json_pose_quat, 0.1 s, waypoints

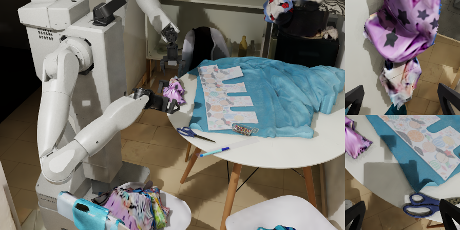R 399 -7 134, 36 73 -58, 93 -34 16, 89. L 280 365 93, 9 -13 -99, -95 -32 -4, 89. Camera 931 -1452 1140, -28 78 -56, 94 34 0
{"right": {"position": [0.399, -0.007, 0.134], "rotation": [0.203, -0.706, -0.538, -0.413], "gripper": 0.089}, "left": {"position": [0.280, 0.365, 0.093], "rotation": [0.027, 0.810, -0.581, 0.074], "gripper": 0.089}}

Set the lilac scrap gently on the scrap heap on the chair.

{"right": {"position": [0.363, 0.066, 0.133], "rotation": [0.210, -0.680, -0.576, -0.402]}, "left": {"position": [0.279, 0.371, 0.088], "rotation": [0.047, 0.830, -0.550, 0.083]}}
